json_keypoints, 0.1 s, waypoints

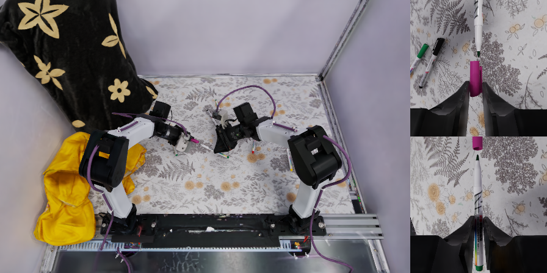R 288 -19 79, 2 79 -61, 77 -40 -50, 10. L 329 85 84, -2 -80 -60, -75 41 -52, 13. Camera -170 11 972, 50 2 -87, 0 -100 -2
{"right": {"points": [285.4, -114.2, 152.2, 276.6, -13.1, 86.6, 299.4, -24.9, 72.0]}, "left": {"points": [331.7, 180.4, 156.4, 316.6, 91.8, 75.2, 341.5, 78.0, 92.4]}}

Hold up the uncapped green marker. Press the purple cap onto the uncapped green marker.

{"right": {"points": [285.2, -114.3, 152.7, 280.2, -15.5, 84.1, 295.6, -23.6, 74.2]}, "left": {"points": [331.8, 181.2, 151.7, 321.4, 90.2, 73.5, 336.5, 82.0, 83.7]}}
